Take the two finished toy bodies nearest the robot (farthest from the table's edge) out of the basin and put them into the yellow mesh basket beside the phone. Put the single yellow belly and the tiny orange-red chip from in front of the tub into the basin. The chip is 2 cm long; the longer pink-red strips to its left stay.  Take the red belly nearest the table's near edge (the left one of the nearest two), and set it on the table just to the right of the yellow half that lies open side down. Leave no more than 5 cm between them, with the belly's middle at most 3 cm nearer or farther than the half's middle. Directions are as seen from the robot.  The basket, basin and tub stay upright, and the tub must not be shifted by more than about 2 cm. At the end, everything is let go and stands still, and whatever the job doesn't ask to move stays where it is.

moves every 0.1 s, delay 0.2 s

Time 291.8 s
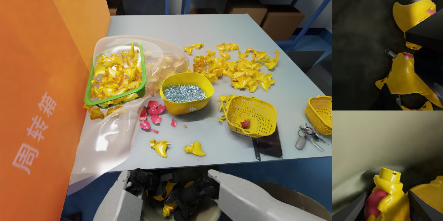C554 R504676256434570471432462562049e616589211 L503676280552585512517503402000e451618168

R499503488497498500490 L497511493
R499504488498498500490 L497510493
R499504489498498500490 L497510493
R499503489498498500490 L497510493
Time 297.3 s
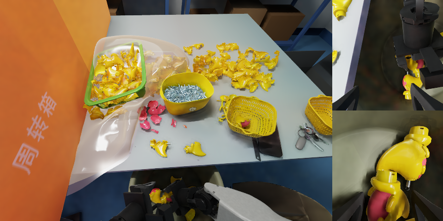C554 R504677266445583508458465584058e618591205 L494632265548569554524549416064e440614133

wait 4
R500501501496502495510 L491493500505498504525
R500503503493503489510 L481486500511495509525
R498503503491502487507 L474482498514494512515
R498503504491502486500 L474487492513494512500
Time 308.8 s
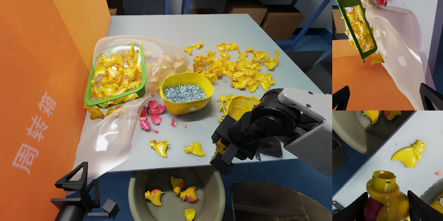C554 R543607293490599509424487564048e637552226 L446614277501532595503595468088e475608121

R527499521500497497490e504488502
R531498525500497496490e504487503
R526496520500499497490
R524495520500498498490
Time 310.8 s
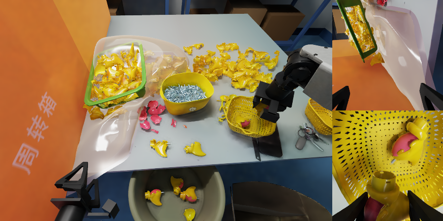C554 R591612333511599509413505549048e635543233 L446614277501532595503595468088e475608121

R499520498499498499490
R499518498499498499490
R499514499499498499490
R499510499
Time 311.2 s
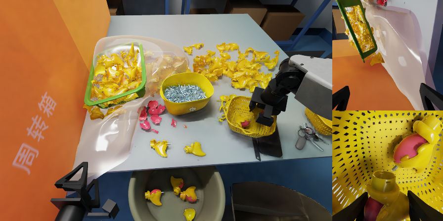C554 R592619333513599509412507547048e633546234 L446614277501532595503595468088e475608121

R499509499500499499490
R499510499
R499510498499499499490
R499510498
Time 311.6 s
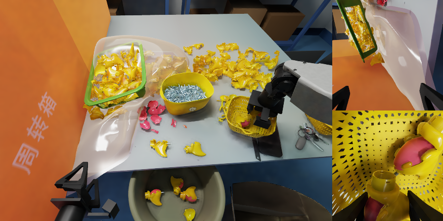C554 R592622333514599509411509546048e632547234 L446614277501532595503595468088e475608121

R500507499
R500504499500499500514
R500502499500499500510
R500501499500499500507
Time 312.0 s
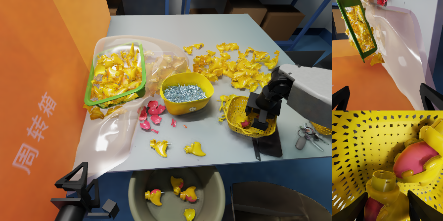C554 R591625333515599509411510545049e631548234 L446614277501532595503595468088e475608121

R500501499
R500502498
R500502498
hold
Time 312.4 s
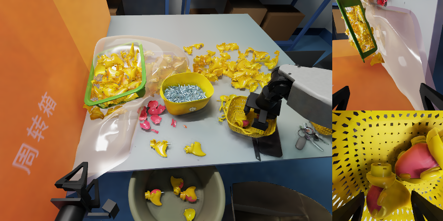C554 R592625334515598509411510545057e631548234 L446614277501532595503595468088e475608121

hold
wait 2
R500488500500497501500
R499476500500494501500
R500469500500493501493
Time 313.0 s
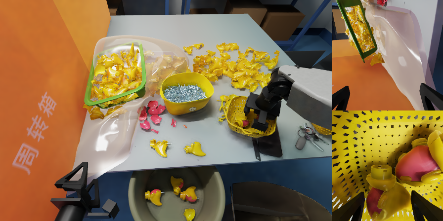C554 R591625333515599509411510544057e631548234 L446614277501532595503595468088e475608121

R500465503501493501493
R487471502502492501486
R475481499501492501486
R465490497500490501487
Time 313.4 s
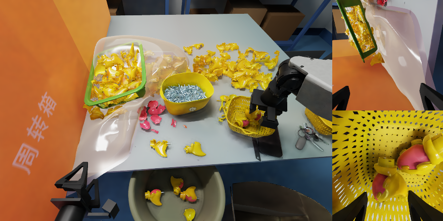C554 R591616332512599510406508534047e634545233 L446614277501532595503595468088e475608121

R459495496500489502495
R457497496501489502500
R472496498501494501500
R473497498500494501500
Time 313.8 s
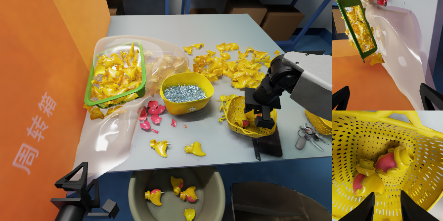C554 R579613330509599511403507522032e633544235 L446614277501532595503595468088e475608121

R467498497500491501500
R461498497501490501500
R469497498501493501500e492493510
R468497498500492502500e491492511
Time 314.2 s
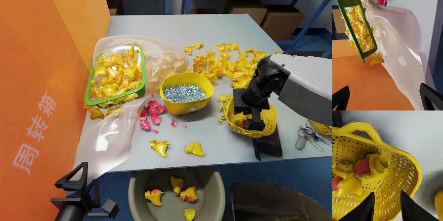C554 R568613328507599512401506512032e630545237 L446614277501532595503595468088e475608121

R468494500501491501500
R462492500502490502500
R469496499501493502500
R468497497500493502500
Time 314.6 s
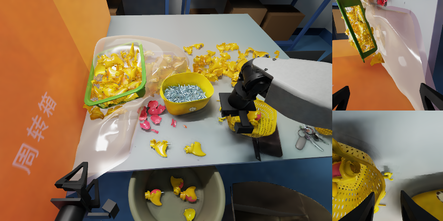C554 R557613327504599513400504500032e626544240 L446614277501532595503595468088e475608121

R466498497500491501500e486493513
R461498496501490501500e484491515
R470494499501493501500
R469495500501493502500
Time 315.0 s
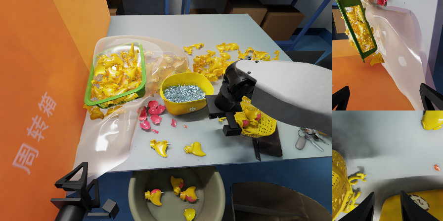C554 R545614324501599513401502489032e622544244 L446614277501532595503595468088e475608121

R468502499501491501500
R464506498501490501500
R471504497500493501500
R481512496500494501500e489499507
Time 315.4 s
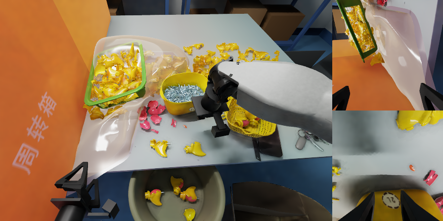C554 R533613324498599515402501478032e617543248 L446614277501532595503595468088e475608121

R488518498500494501500e492500505
R492517501500495500500
R491510503501496500500
R490507499500497501500
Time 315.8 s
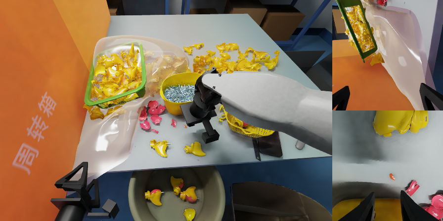C554 R526620322495599513405499469032e613544250 L446614277501532595503595468088e475608121

R494507500500498501500
R497508501500498500500
R498508502500498500500e496498503
R497508502500498500500e496496504
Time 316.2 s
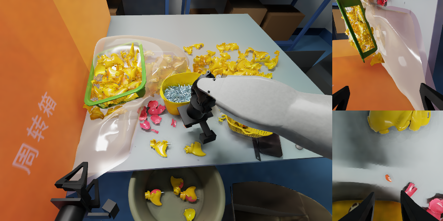C554 R524622323494599514406499465032e611546250 L446614277501532595503595468088e475608121

R497506503500498500500
R497502506501498501500
R497500506
R498500503
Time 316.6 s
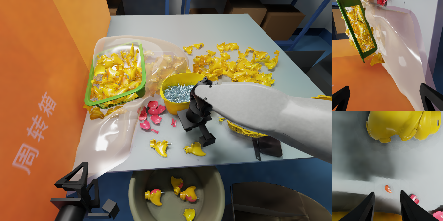C554 R524627322493599513407498462032e610546251 L446614277501532595503595468088e475608121

R498498502
R497498501
R497498501
R498498501
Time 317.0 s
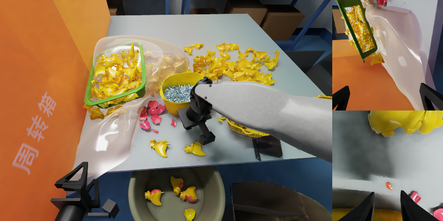C554 R524627323493599513408498462032e609546251 L446614277501532595503595468088e475608121

R499499501
hold
hold
R498505504498502499500
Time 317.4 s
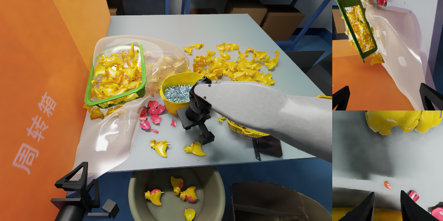C554 R523627323493599513408498462032e609546251 L446614277501532595503595468088e475608121

R497511508497505499500
R496514508497506499500
R496515506497505499500
R498515503498503499500
R500513501
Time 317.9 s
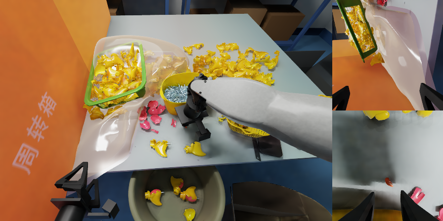C554 R522629327494599511406498467032e605547253 L446614277501532595503595468088e475608121

R500510498
R500508498
R500505499500500500495
R501503499500500500495
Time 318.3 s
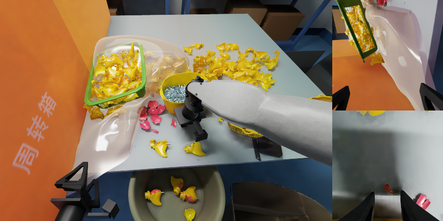C554 R522633327495599510405498469032e602549253 L446614277501532595503595468088e475608121

R501503499500501500492
R501502499500501500492
R501502499499500499492
R501502499499500499492
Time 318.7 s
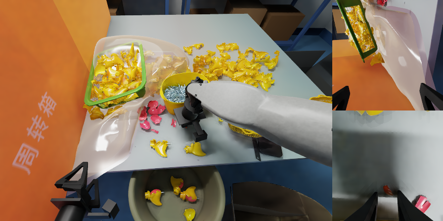C554 R522634328495599510405498469022e602549253 L446614277501532595503595468088e475608121

R500502499500500500493
R499502499500500500494
R499502498499500501495
R499502498499500501495
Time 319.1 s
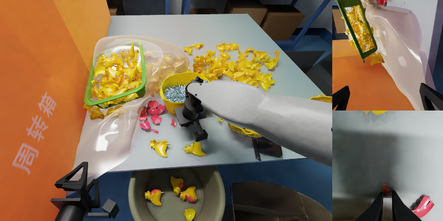C554 R522634328496599510405500469010e602549253 L446614277501532595503595468088e475608121

R499502498500500500495
R499502498
R501502499
R502496497
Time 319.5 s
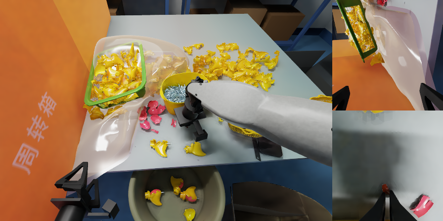C554 R522634328496599510405499469005e602549253 L446614277501532595503595468088e475608121

R503489497
R505479494
R500500500500500500506
R500500500500500500500
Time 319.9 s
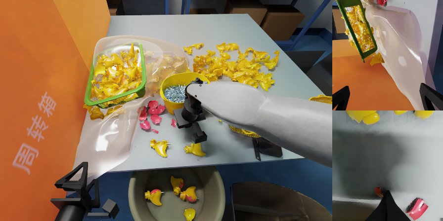C554 R521633325495600508405498469000e602549253 L446614277501532595503595468088e475608121

R500497502
R496494497
R500494503
R501494504
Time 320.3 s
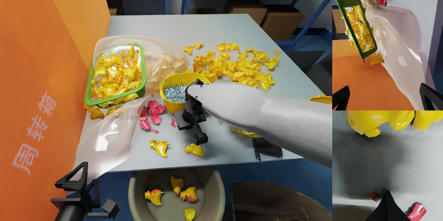C554 R522633324496600508405499469000e603549253 L446614277501532595503595468088e475608121

R501494505
R501494505
R501496503
R500497502
R500498502
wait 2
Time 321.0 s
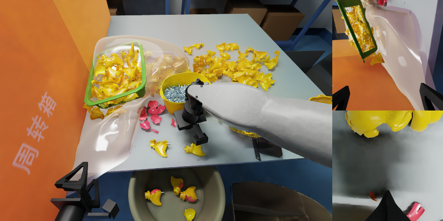C554 R522633324496600508405498469000e604549253 L446614277501532595503595468088e475608121

R500493500
R500487500500502500500
R506487504500503500531
R509491508500502500531
R509496506500501500522
R508500504
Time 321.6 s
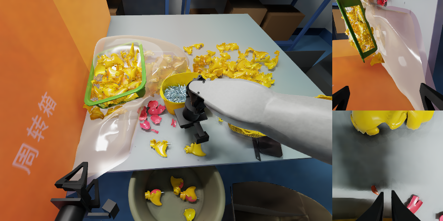C554 R522630324496600507404498471018e604547253 L446614277501532595503595468088e475608121

R508502503500501499500
R507503503
R505505503
R503507502
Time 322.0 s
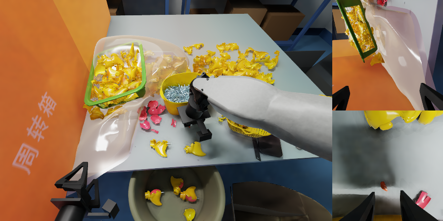C554 R525629326496600507404498472031e605547253 L446614277501532595503595468088e475608121

R502505500
R500503499
R499503498
R499502498
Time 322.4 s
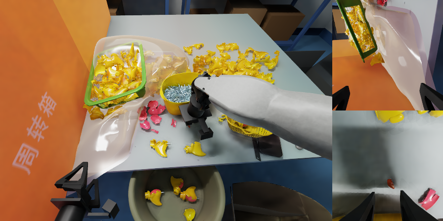C554 R526630327497600508404499473031e605547253 L446614277501532595503595468088e475608121

R499502498
R499502498
R500502498
R500502499
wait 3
